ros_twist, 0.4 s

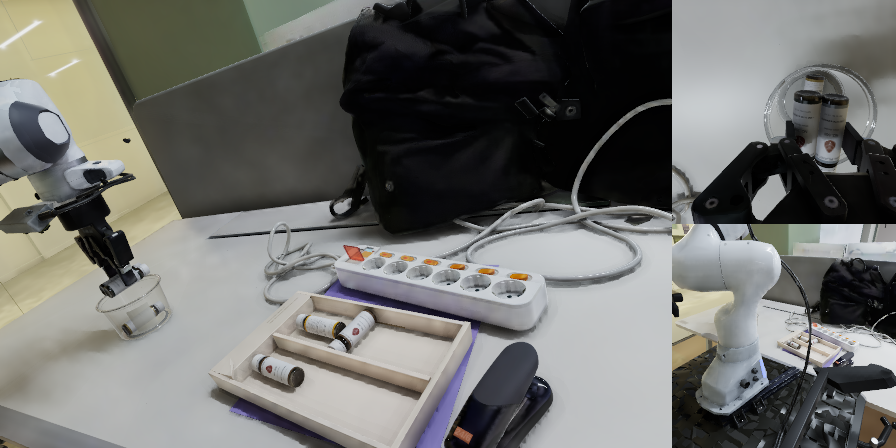R 478 381 106, 0 0 -100, 14 99 0, 46. Camera 94 -331 351, 79 50 -37, 41 -86 -30

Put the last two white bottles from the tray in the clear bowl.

twist: {linear: {x: 0.004, y: 0.014, z: -0.003}, angular: {x: 0.00, y: 0.00, z: 0.00}}
gripper: {position: 0.005}
